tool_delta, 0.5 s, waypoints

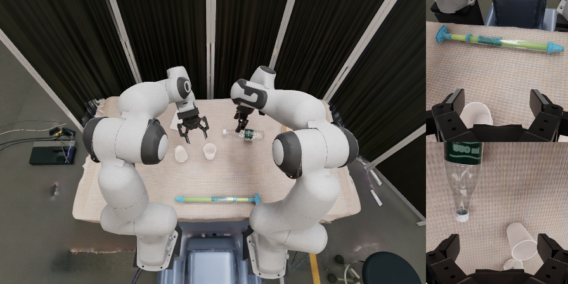R 127 1020 665, -30 94 -18, 2 -19 -98, 85. L -65 993 565, 26 74 -62, -96 14 -24, 72. Camera 1200, 1 87 48, 100 -1 0

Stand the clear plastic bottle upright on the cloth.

R547453499503551518500 L532464490485458515499
